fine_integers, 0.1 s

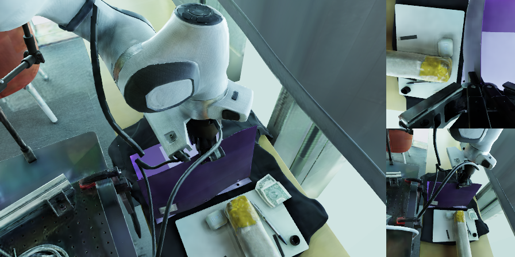R 544 20 262, 1 -10 -99, -11 99 -10, 3. Camera 388 -301 862, 22 55 -81, 93 -37 0
54351,1988,26239,1696,-31328,1606,310

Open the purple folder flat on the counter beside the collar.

55574,9,33185,1244,-31387,-1245,0
